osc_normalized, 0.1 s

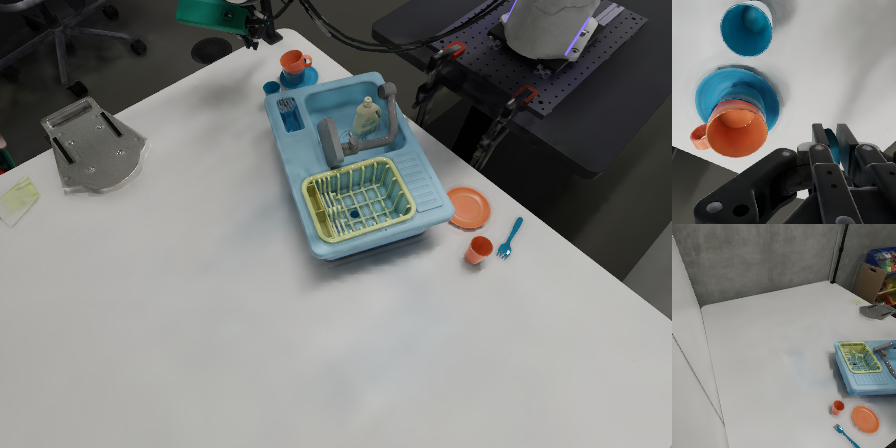R 447 -444 112, -23 -10 -97, 50 -87 -3, 14. Camera 818 228 657, -32 -33 -89, -73 68 1

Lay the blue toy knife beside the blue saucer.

[0.000, -0.002, -0.083, 0.000, 0.000, 0.000, 1.00]
